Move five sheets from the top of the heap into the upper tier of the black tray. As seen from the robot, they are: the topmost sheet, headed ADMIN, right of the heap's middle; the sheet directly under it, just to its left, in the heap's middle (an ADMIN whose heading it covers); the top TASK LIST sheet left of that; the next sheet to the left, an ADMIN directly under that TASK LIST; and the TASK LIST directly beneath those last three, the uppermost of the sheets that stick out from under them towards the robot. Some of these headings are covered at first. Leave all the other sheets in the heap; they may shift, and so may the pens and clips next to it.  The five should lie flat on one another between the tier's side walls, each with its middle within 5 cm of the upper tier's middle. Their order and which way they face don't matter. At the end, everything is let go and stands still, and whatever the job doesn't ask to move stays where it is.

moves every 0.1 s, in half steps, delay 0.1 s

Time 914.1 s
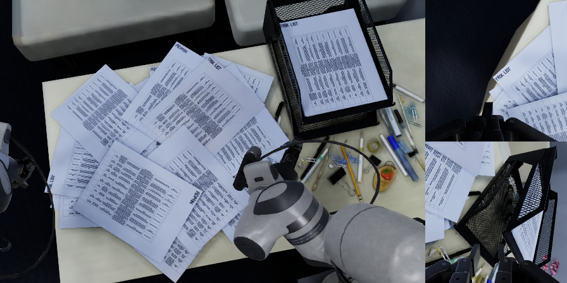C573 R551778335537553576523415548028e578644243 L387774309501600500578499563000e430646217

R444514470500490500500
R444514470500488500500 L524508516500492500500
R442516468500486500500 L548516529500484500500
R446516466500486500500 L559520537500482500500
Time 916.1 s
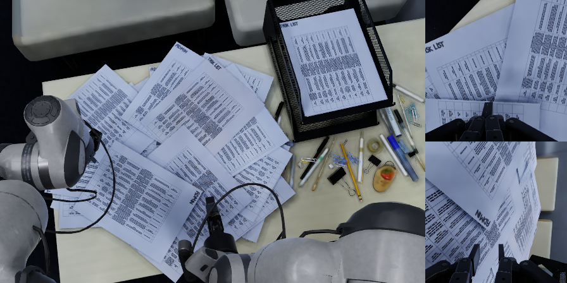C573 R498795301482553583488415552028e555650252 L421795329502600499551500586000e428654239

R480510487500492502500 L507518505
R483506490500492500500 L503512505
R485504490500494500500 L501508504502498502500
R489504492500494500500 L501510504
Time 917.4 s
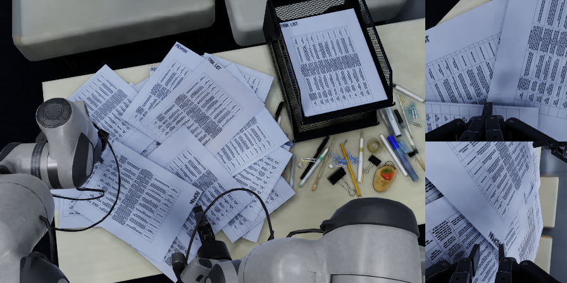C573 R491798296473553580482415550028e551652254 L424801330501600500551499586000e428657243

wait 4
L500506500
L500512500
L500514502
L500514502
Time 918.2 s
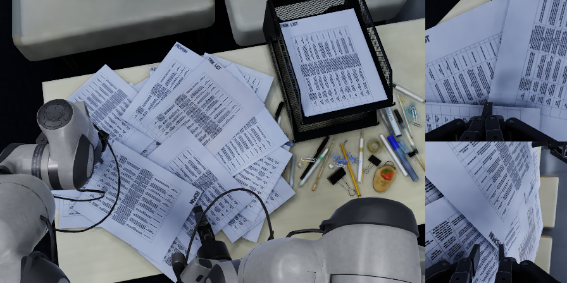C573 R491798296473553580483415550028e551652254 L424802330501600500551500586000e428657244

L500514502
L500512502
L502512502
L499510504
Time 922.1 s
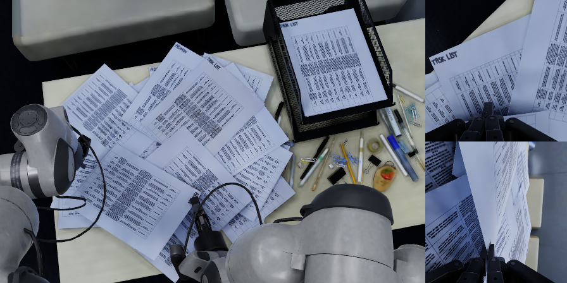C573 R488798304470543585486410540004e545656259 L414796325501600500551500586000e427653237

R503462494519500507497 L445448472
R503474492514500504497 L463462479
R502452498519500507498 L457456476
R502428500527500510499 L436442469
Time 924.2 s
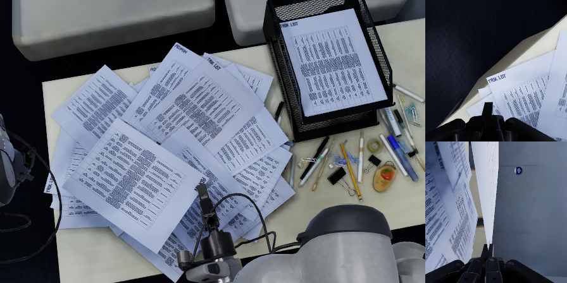C573 R494773309475505597499400505001e546654252 L389773313501600500551500586000e429646219

R531490525502512498499
R541484536502518500499
R554480548504524501499
R529486526502512500499
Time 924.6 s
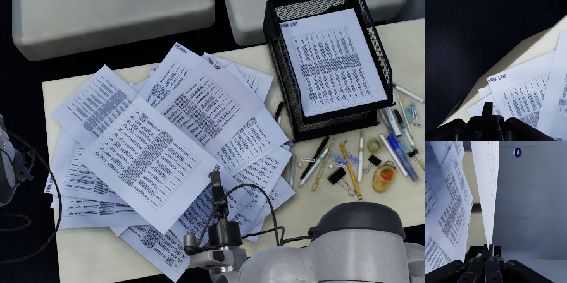C573 R503770317487504599499400504001e549653253 L389773313501600500551500586000e429646219

R531490523502512498499
R544486532502516500499
R556480546502522500499
R553482542500518500499
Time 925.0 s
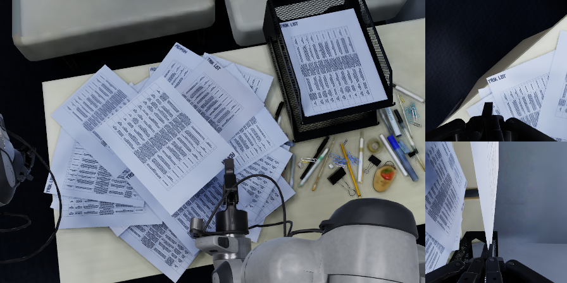C573 R511767324498502600500400502001e551652254 L389773313501600500551500586000e429647219

R555484538502518498499
R555484538502518498499
R555486538502518500499
R556484536500516500499
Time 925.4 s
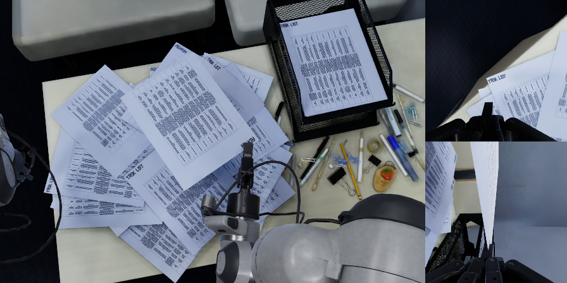C573 R523764333511501599499400501001e555651255 L389773313501600500551500586000e429647219

R556486536500514500499
R556486534500514500499
R558488534502514500499
R558490534500512500499
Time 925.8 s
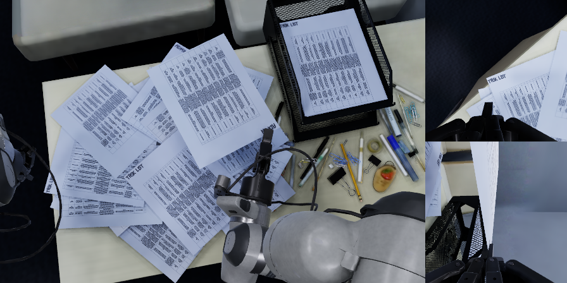C573 R535761340523500597500400500001e560649256 L389773313501600500551500586000e429647219

R558490532500510498499
R560488531500510500499
R558490530500510500499
R559492528500510500499
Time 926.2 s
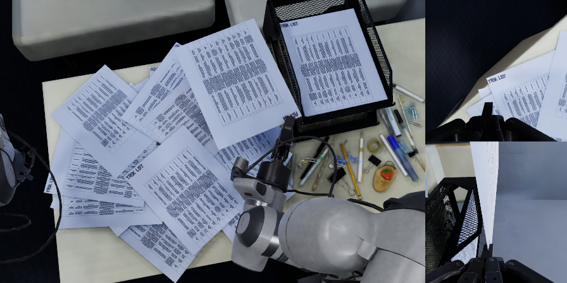C573 R548759347531500595500400500001e564648257 L389773313501600500551500586000e429647219

R561492529500508500499
R561492527500508500499
R563492525500506500499
R563492525500506500499
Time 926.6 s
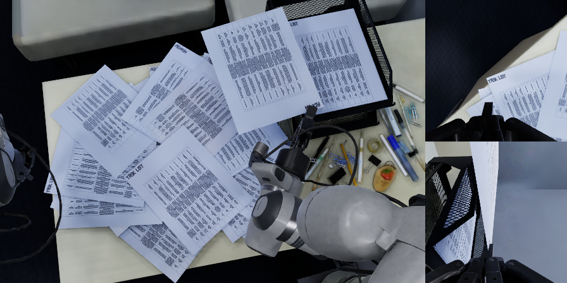C573 R561758353538500593499400500001e568647257 L389773313501600500551500586000e429647219

R563494523498506500499
R565494523
R564494521500504500499
R568496522500504500499
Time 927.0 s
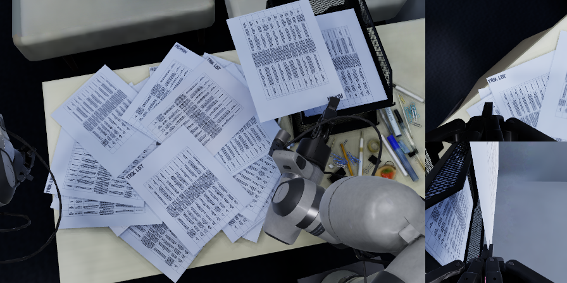C573 R575757358542500591499400500001e573646257 L389773313501600500551500586000e429647219

R564496521498504500499
R566496521
R568494520498504502499
R539496512
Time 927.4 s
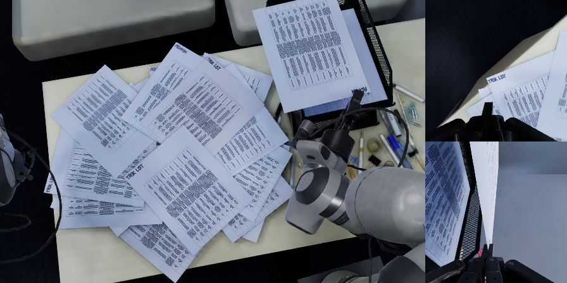C573 R590756362544501590499400501001e578646257 L389773313501600500551500586000e429647219

R535502513
R548508517496502497499
R556510516
R536522515492502499499
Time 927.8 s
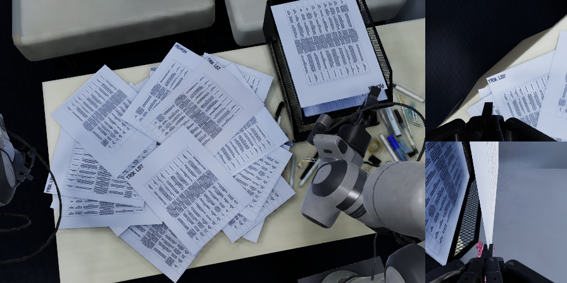C573 R600757365546503589499400503001e581646258 L389773313501600500551500586000e429647219

R521534507490500499499
R523534507492502499499
R513526506494500499499
R500524502494500497499
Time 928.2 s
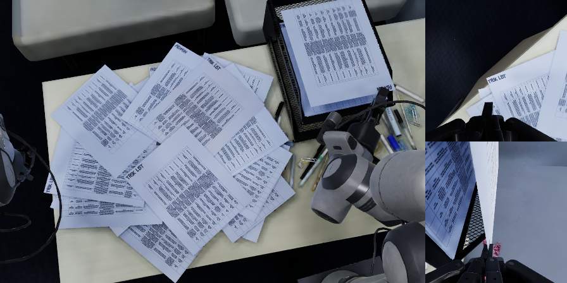C573 R605763366547508588499400509001e581647262 L389773313501600500551500586000e429647219

R500524500494500497499
R500518502494500499499
R498514502
R500512500496500499499
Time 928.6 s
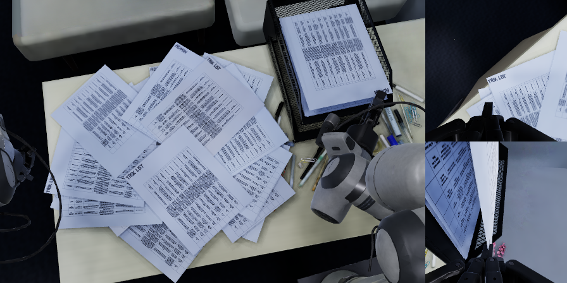C573 R605768366547511588498401514001e580648266 L389773313501600500551500586000e429647219

R502514500
R502514502496500497499
R501510504
R500504502
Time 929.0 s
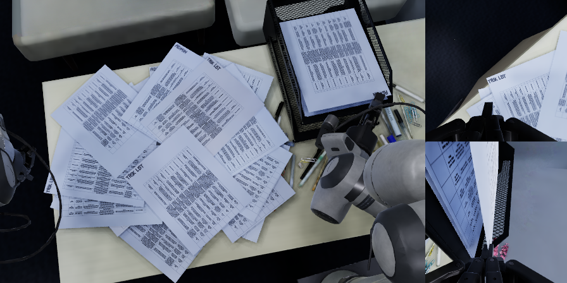C573 R606771366547513587497401516001e579649268 L389773313501600500551500586000e429647219

hold
hold
hold
R500496502488502510517
R499492504477504521517
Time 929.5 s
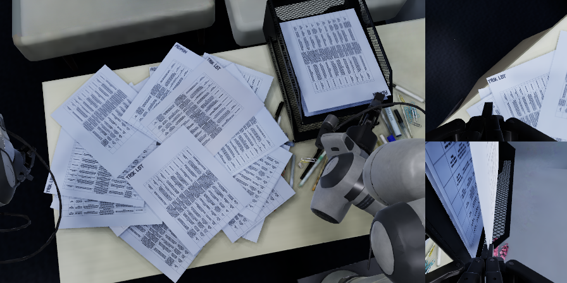C573 R605771366547514587498402517003e580648267 L389773313501600500551500586000e429647219

R504488503470504526514
R508494499472504524505
R506512487472502524500
R504508482472502524500
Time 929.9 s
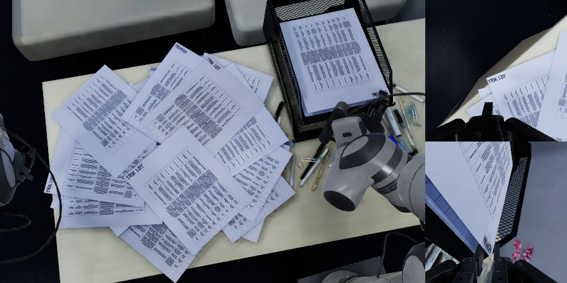C573 R606771365544540581516408536018e587645253 L389773313501600500551500586000e429647219

R496494457484504514510
R482486439495506503510
R476490444500506498507
R463492462500508500500
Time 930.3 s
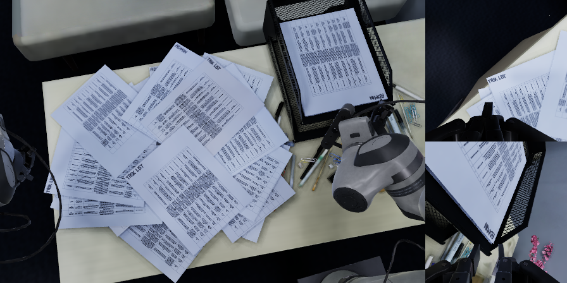C573 R605771356542551575525414545028e590644243 L389773313501600500551500586000e429647219

R446490480500508502500
R427494474498510500500
R461494478498508498500
R462494481498506500500
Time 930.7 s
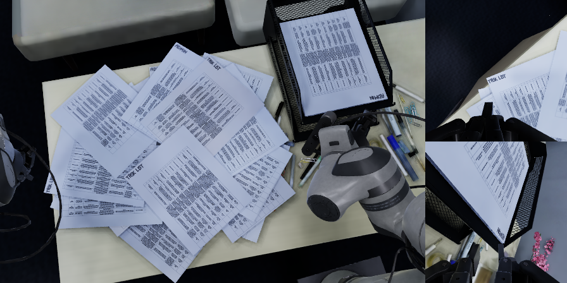C573 R594770351546552572528415544028e589644237 L389773313501600500551500586000e429647219

R450496479500508502500
R428494470498510502500
R458494480498506500500
R464496481498504500500
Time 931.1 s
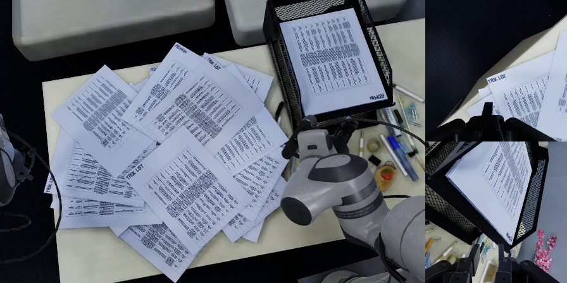C573 R583770346549553569531415543028e588644235 L389773313501600500551500586000e429647219

R455498475500504500500
R430500464500506500500
R437502463
R440504465
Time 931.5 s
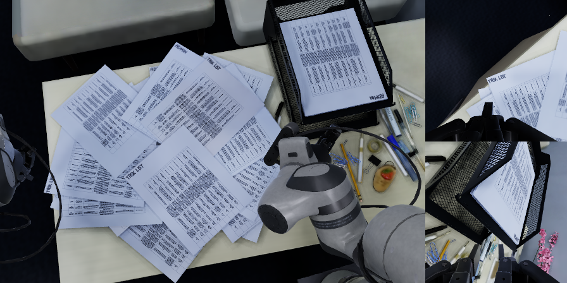C573 R573770341551554567533416543028e587644235 L389773313501600500551500586000e429647219

R440504465498502502500
R441506463498500502500
R442508464
R447510462500498498500
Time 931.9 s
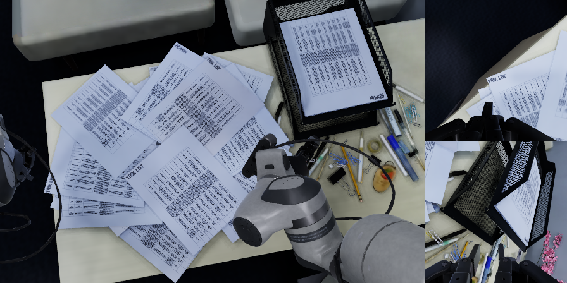C573 R560771333550555567534417544028e584644236 L389773313501600500551500586000e430647219

R445512460502496498500 L528506502500506500500
R445514458502494500500 L554512506500510500500
R449514459500494500500 L568516507500512500500
R449514459500492500500 L560512504502512500500
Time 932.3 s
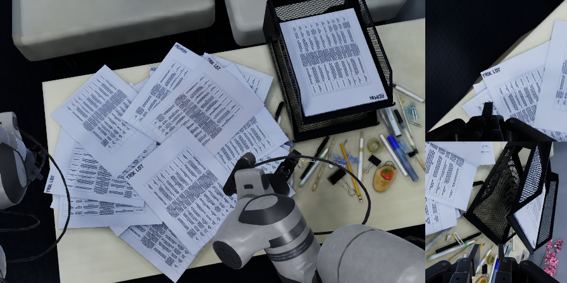C573 R549774325547555569531416545028e580644238 L397775314501600500555500583000e431646219

R450518457502490500500 L556512504502512500500
R452520455502490498500 L560512504500510500500
R454520455502488498500 L562514507500510500500
R452522455502486500500 L559514508500510500500
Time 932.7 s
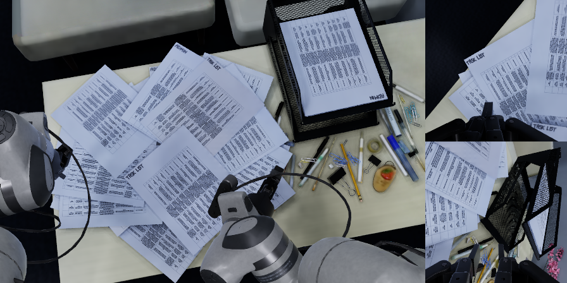C573 R538778316541554573527416547028e575645240 L409778315500600500562500578000e433646220

R456524453502486500500 L558518506500510500500
R458524454504484499500 L552520505500510500500
R456526453504482499500 L548522505502508500500
R457528449504482499500 L546524504502508500500
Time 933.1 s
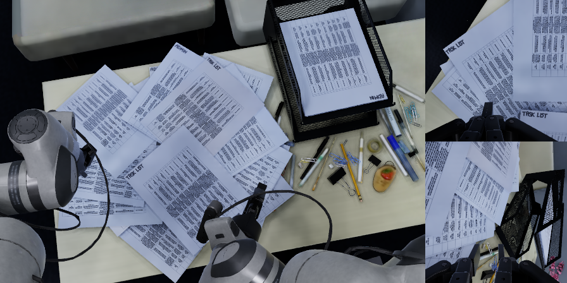C573 R529783306532553578521415549028e569646242 L421781317501600500568500573000e434647222

R476514472502490500500 L528514502
R473514474502488500500 L524514503
R467522465502482498500 L526520504500504500500
R457534446504478499500 L544530504500506500500
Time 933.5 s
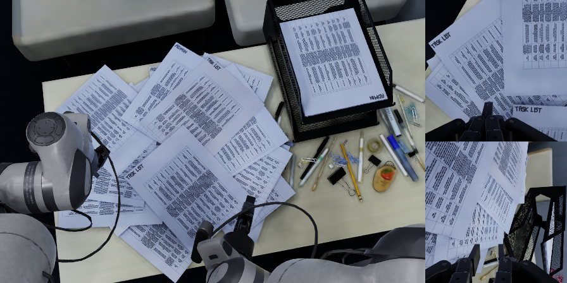C573 R522788299524552582515414550028e563647245 L427785317501600500571499571000e435647224

R476520468504488501500 L528522504
R474518472502488500500 L518520503
R467522463502482498500 L520526503500502500500
R461530448504478501500 L530536502
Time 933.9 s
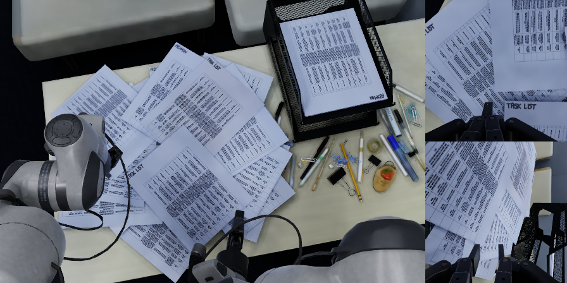C573 R516793291514550585508414550028e555650247 L433790318501600500572499569000e434649228

R476518468504488501500 L522524503
R479512479502490500500 L510514503
R477512479502490498500 L510514503
R480516473502488498500 L514520502
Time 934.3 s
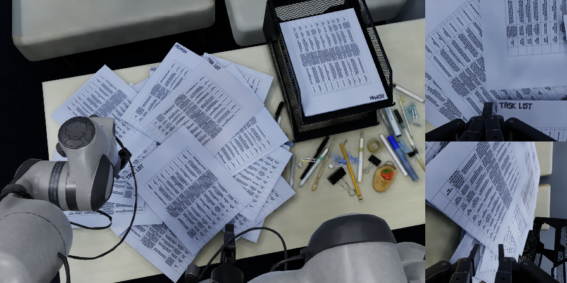C573 R510797284505549587503413549028e548653249 L438795318501600500573499569000e434650232

R485512480502492500500 L510518503
R488506488502494502500 L506510503
R490504488502496500500 L504506501
R491506489502496500500 L506508501
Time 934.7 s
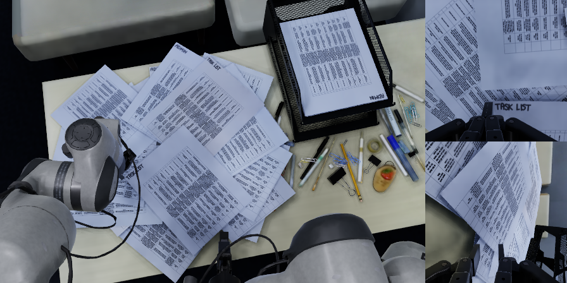C573 R507799280500548588500412548028e543656249 L439798319501600500573499569000e434651235

R490506488502496500500 L504508501
R491506489500494500500 L504508501
R491506489 L504508501
R495502495 L504504503
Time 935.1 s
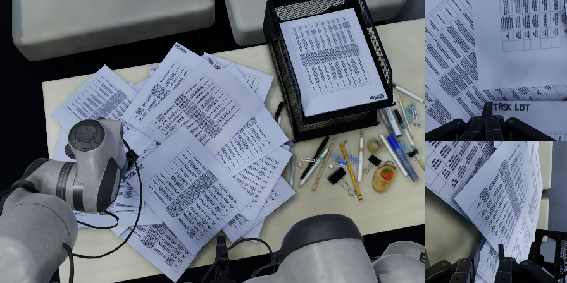C573 R505801278497548588498412548028e541657249 L441800319501600500573499569000e434652236

R496500497
hold
hold
hold
